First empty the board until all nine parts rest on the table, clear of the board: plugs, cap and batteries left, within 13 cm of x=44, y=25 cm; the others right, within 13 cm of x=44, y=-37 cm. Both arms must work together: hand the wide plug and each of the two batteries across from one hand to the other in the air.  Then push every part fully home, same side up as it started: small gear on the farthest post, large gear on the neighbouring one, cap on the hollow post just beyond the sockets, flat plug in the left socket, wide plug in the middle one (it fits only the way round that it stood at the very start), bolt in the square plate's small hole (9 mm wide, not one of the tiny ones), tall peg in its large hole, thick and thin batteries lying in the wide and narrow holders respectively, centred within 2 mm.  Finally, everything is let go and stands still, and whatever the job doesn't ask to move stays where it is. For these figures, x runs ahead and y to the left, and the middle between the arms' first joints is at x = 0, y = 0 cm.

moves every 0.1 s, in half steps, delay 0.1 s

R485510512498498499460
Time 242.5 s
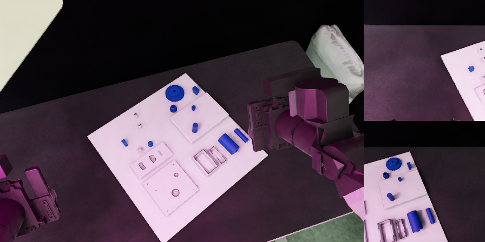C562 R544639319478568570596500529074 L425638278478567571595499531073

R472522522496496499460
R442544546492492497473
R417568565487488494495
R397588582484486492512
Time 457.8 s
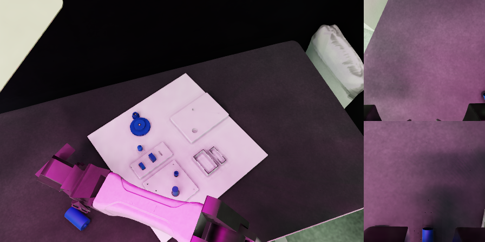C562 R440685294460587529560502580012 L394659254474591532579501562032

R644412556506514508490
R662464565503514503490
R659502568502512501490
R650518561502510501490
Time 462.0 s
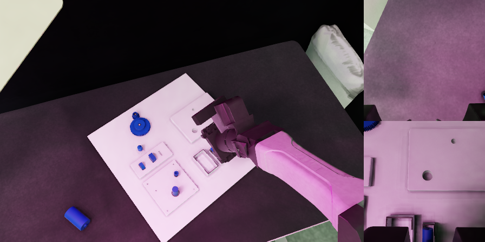C562 R522684321468587538578502562012 L394659254474591532579501562032

R501502504
R501502504
R499502504
R501502504
hold
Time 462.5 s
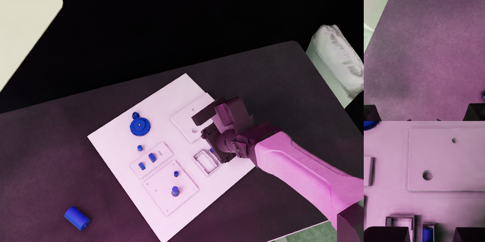C562 R522684321468587538578502562012 L394659254474591532579501562032

hold
R501502503
hold
hold
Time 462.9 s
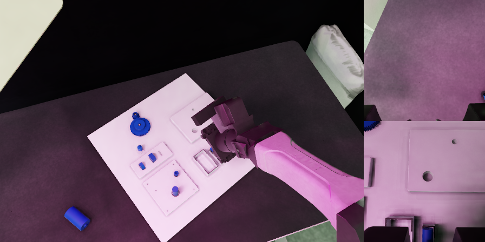C562 R522684321468587538578501562012 L394659254474591532579501562032

R503504499
hold
hold
R500502500
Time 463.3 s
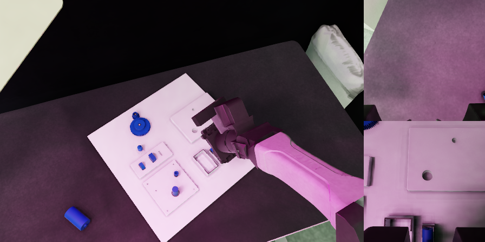C562 R522685321468587538578502562012 L394659254474591532579501562032

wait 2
R500502500
hold
R500504500
R500504500
hold
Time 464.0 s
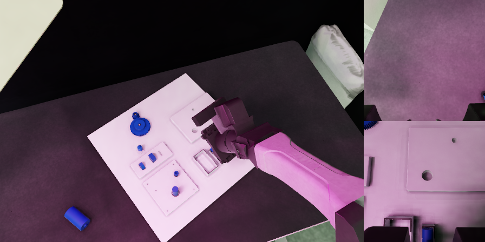C562 R522686321468587538578502562011 L394659254474591532579501562032

R500502500
R500504500
R500506500
R500506500
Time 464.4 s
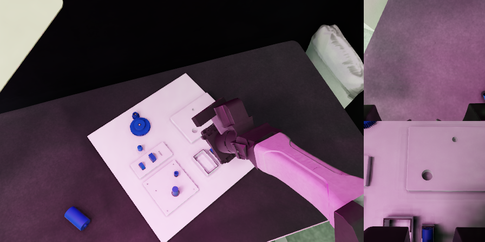C562 R522686321468587538578502562012 L394659254474591532579501562032

R500506500
R499504502
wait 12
R497500501
R497498503
R497498503
R497498503
R497498503
R497498503
R497498503
hold
hold
R497498503
R497498503
R497498503
R497498503
R497498503
R497498503
R497498503
R496498505
R496498505
R496498505
R496498505
R496498505
R496498505
R496498505
R496498505
R496498505
R496498505
R496498505
R496498505
R496498505
R496498505
R496496505502500501514
R496494505502500501512
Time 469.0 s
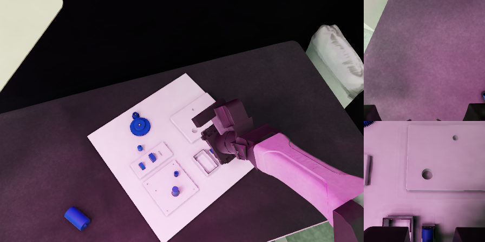C562 R522687321468587538578502562012 L394659254474591532579501562032

R496494505502500501512
R501494509
R501470509
R499446508
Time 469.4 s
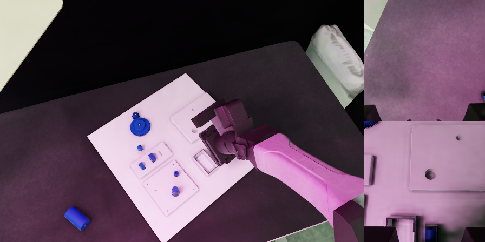C562 R521686320466587537578504563023 L394659254474591532579501562032

R475408494503498497500
R449374477503496499500
R407388444504492501500
R372418409501490503500
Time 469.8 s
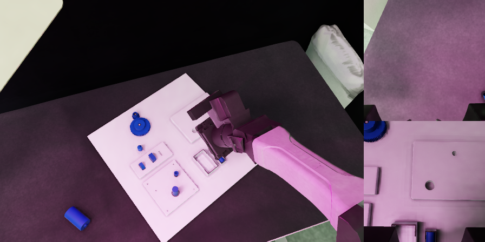C562 R514676322466585540576500565023 L394659254474591532579501562032

R361456386497490501500
R360476388496494501500
R363484404499498502500
R360490413500500500500
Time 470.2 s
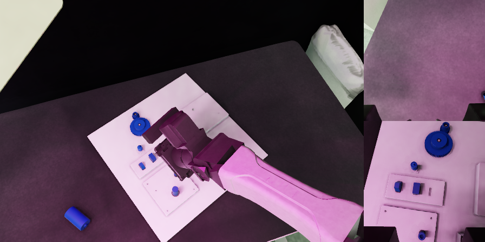C562 R488673304460585535568502574023 L394659254474591532579501562032

R360492415502500501500
R355488418503500503500
R365484419503500505500
R372486421503500503500
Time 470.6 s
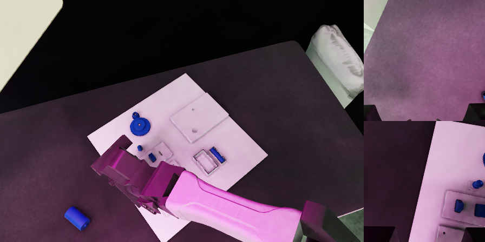C562 R463677290456584533563502578023 L394659254474591532579501562032

R391486430502500501500
R403488436502500501500
R424488443501500498500
R437488449
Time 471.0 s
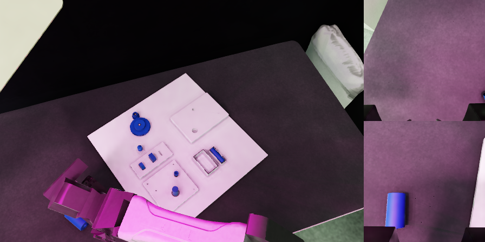C562 R443678280452582533559503581023 L394659254474591532579501562032

R453490457499502496500
R465492461499500496500
R489496471500502494500
R500498481500502494500
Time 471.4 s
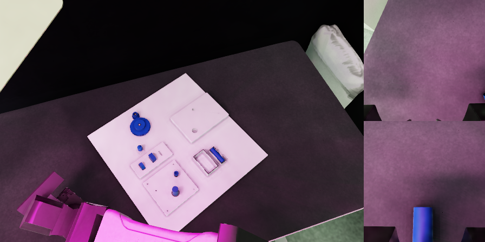C562 R434680275451581532558503581023 L394659254474591532579501562032

R511492487500502494500
R510486489
R510482489
R510482489
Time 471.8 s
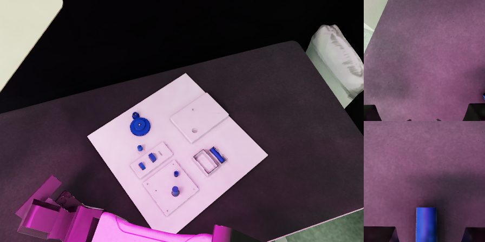C562 R434681275452582532558502581023 L394659254474591532579501562032

R510482489
R510484489
R508482490
R503482491
R502486494
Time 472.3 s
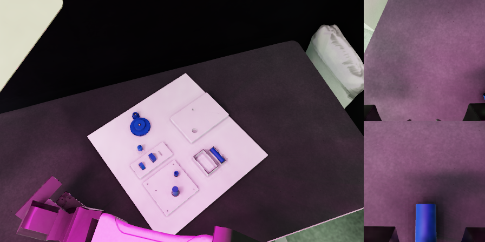C562 R435681274454583532559501581023 L394659254474591532579501562032

R501490498
R501492503
R499490502
R497490503
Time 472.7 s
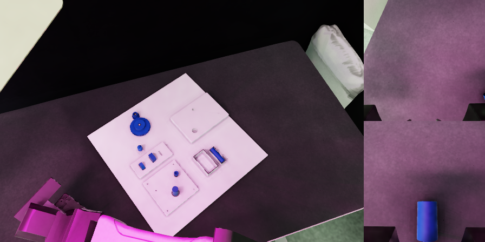C562 R435681273455583532559500581023 L394659254474591532579501562032

R497490503
R497490503
R497490503
R497490503
R497492501
R497492501
R498494499
R497494501499500502528
R497494501499500502528
R498494499499500502517
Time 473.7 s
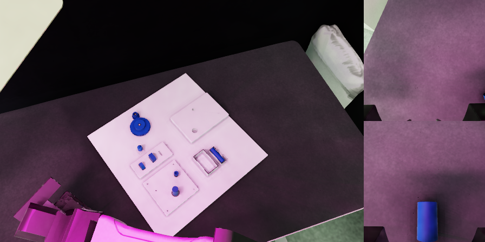C562 R435680273455583532559501581044 L394659254474591532579501562032

R499496497
R499496497
hold
hold
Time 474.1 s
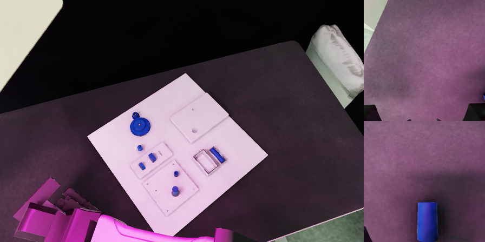C562 R435680273454583532559501581051 L394659254474591532579501562032

hold
hold
R486510510
R473520523
R463532530
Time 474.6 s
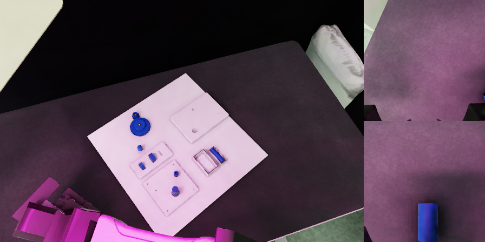C562 R433677273452582533559502581051 L394659254474591532579501562032

R466568533498500493500
R491604527497500482500
R511618516496500475500
R521600507497498478500
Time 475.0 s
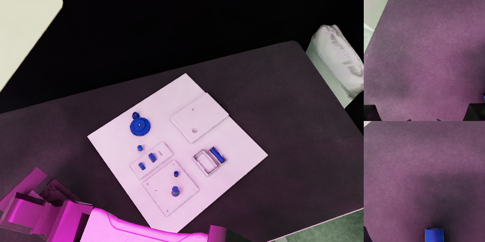C562 R426677278448578534559505580051 L394659254474591532579501562032

R518576504497498482500
R516562503499498485500
R516562503499496485500
R516562503499496485500
R516562503499498485500
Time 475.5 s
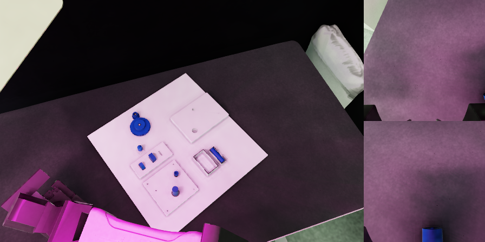C562 R426679278449579534559504581051 L394659254474591532579501562032

R516560503498498487500
R514554503497500489500
R509534503498500493500
R501508503
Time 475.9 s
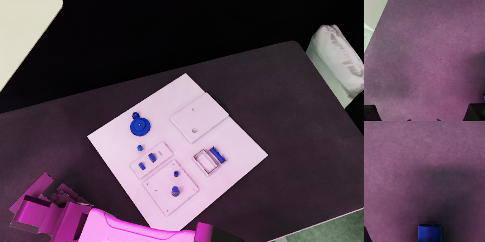C562 R428688278455583532559501581051 L394659254474591532579501562032

R496490501
R494486500
R494486500
R496486501
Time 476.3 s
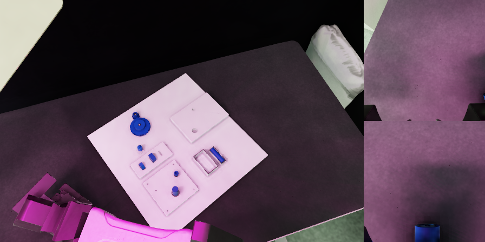C562 R428688278455583532559501581051 L394659254474591532579501562032

R496486499
R498488499
R498488499
R500488500
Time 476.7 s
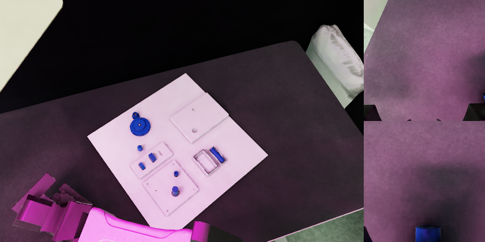C562 R428689278454583532559501581051 L394659254474591532579501562032

R498486499
R498488499
R498488499499500502460
R498488499499500502460
R498488499500500500464
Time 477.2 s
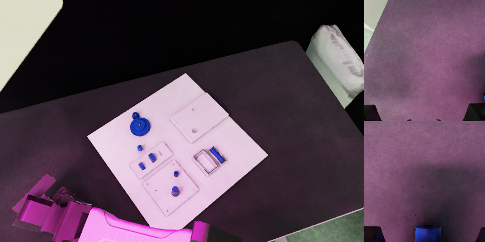C562 R428689278454583532559501581029 L394659254474591532579501562032

R500488500500500500472
R500488500502500501472
R497488501501500503472
R497490501
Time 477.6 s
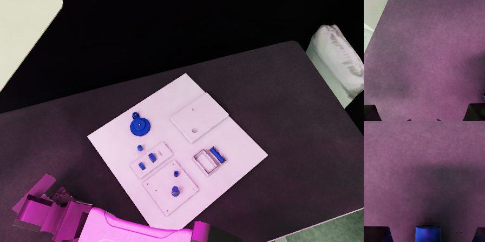C562 R428688278454583532559501581029 L394659254474591532579501562032

R499494502
R500498500
hold
R500480500
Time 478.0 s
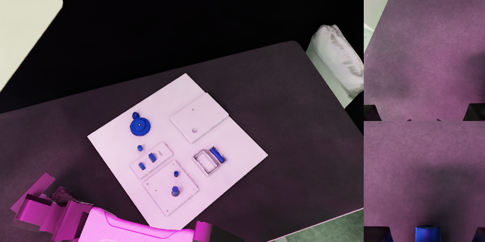C562 R428687278453582532559502581029 L394659254474591532579501562032

R500460500
R533432515501504504490
R566420530504506508490
R618442550501510503490
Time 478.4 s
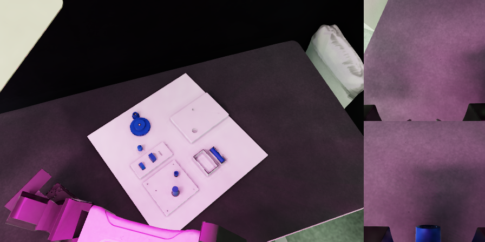C562 R430679278452582533559502581029 L394659254474591532579501562032

R636462573501514504490
R641484583501516504490
R640502580502514501490
R636508573500510500490
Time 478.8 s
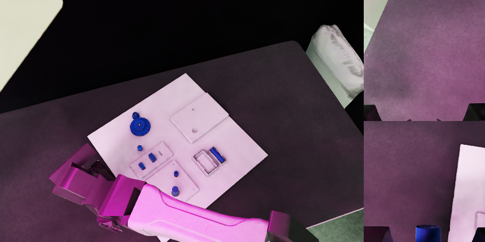C562 R454670289455581537566502575029 L394659254474591532579501562032

R633504568500508500490
R633498568500508500490
R635496568500508500490
R631500563500506500490
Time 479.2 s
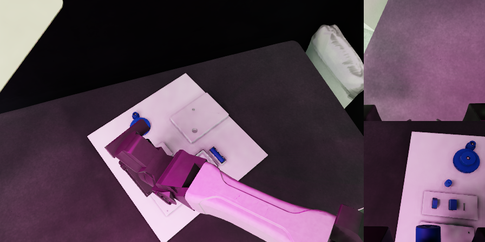C562 R479667301460582541573502568029 L394659254474591532579501562032

R626506557499504497490
R613514548497502497490
R604520543497502495490
R587538531496500494490
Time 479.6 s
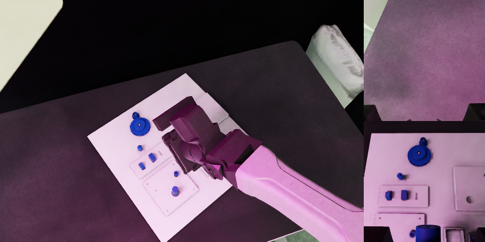C562 R501664312463581545579502562029 L394659254474591532579501562032

R575554523495498496490
R542570512495494496490
R518580504496494499490
R496572501498492499490
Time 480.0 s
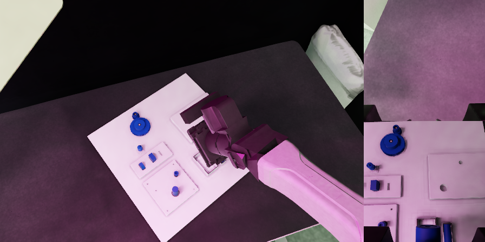C562 R514670316466583545580501559029 L394659254474591532579501562032

R491566503
R488556504
R491554503
R494550500494498498490
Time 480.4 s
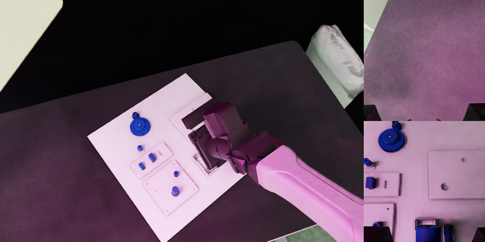C562 R513674317464581546579501561029 L394659254474591532579501562032

R497548497492498497490
R497544495493498496490
R496546492493498496490
R499546491491498495490
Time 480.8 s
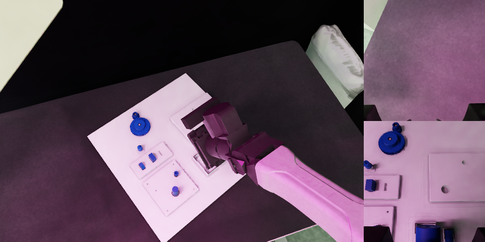C562 R513674317463580547579501561029 L394659254474591532579501562032

R501546492491498495490
R503540491491498495490
R500524494494498498490
R498506499
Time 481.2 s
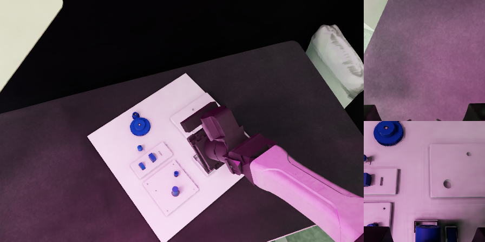C562 R513680316465583543579502561029 L394659254474591532579501562032

R497496503
R497496503
hold
hold
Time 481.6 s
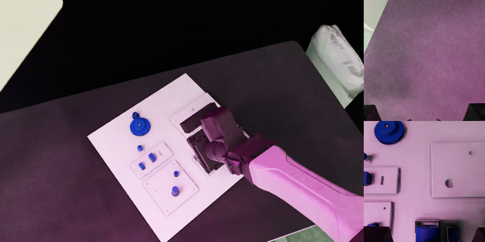C562 R513680316464583543579502562029 L394659254474591532579501562032

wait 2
R500500500
R500500500
R501502498
hold
R501504498
R501506498
R501506498
R503508499
R503510497
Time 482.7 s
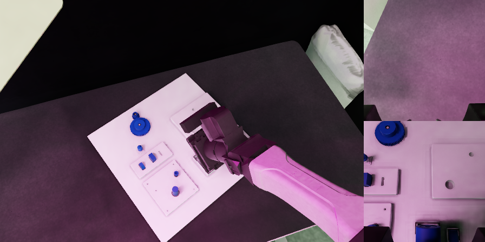C562 R513680316464582544579502562029 L394659254474591532579501562032

R503510497
R501510496
R503510497
R503512497
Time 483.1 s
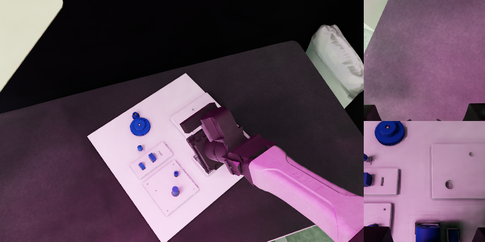C562 R513680316464582544579502562029 L394659254474591532579501562032

R503512497
R501510498
R500506500
R500506500
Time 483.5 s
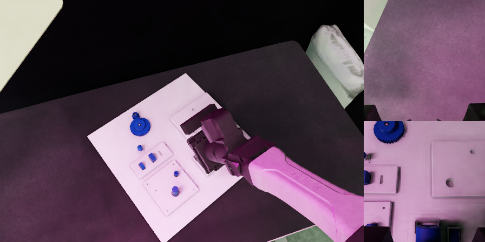C562 R513681316464582544579502562029 L394659254474591532579501562032

R500508500
R501508498
R501510498
R503508499
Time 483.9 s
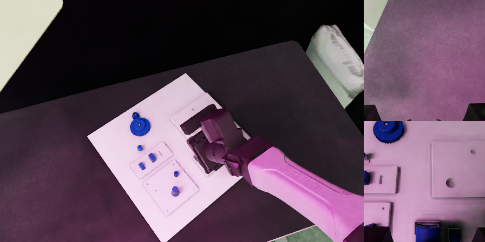C562 R513682316464582544579502562029 L394659254474591532579501562032

R502508501
R500508500
R500506500
R500504500
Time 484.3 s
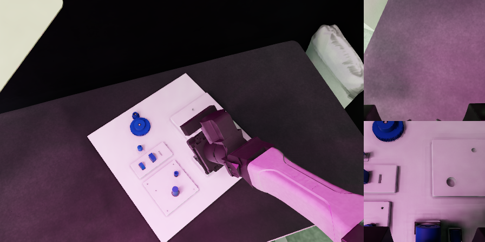C562 R513683316464582544579502562029 L394659254474591532579501562032

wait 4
R500504500
hold
R500506500
R500508500
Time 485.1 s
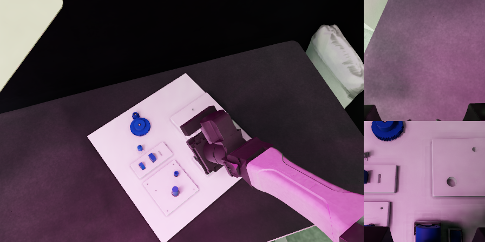C562 R513683316464583543579502562029 L394659254474591532579501562032

R499506502
hold
hold
hold
